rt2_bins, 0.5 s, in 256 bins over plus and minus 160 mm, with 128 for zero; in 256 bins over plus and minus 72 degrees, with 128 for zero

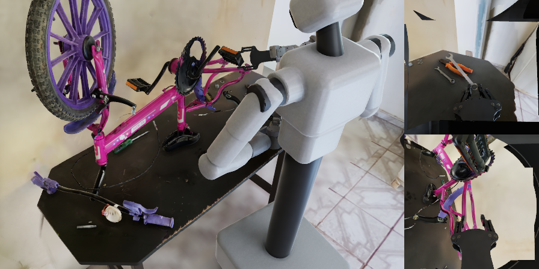R 370 32 319, 55 81 -18, 53 -17 83, 50. L 278 -149 45, 63 -74 -24, -74 -67 9, 22. Camera -570 784 1012, 63 -39 -67, -52 -85 0

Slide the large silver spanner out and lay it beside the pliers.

0 128 128 128 128 128 128 78 135 123 130 133 123 128 255
